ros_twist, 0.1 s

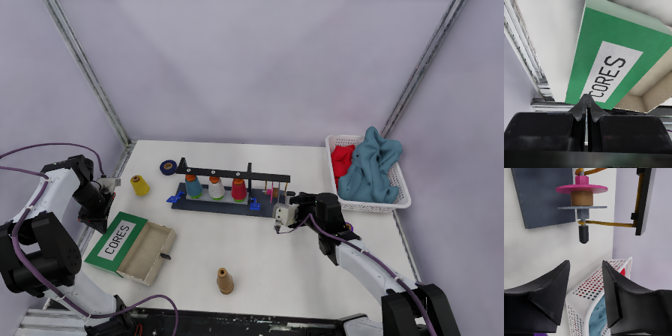R 379 -197 129, 74 46 -48, 57 -6 82, 45. L 260 428 113, 1 0 -100, 3 -100 0, 0. Camera -73 -54 849, 63 3 -77, 5 -100 0

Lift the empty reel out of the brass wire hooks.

right_twist: {linear: {x: 0.028, y: -0.004, z: -0.011}, angular: {x: -0.01, y: -0.04, z: -0.04}}
right_gripper: {position: 0.046}
left_twist: {linear: {x: 0.000, y: 0.000, z: 0.000}, angular: {x: 0.00, y: 0.00, z: 0.00}}
left_gripper: {position: 0.000}
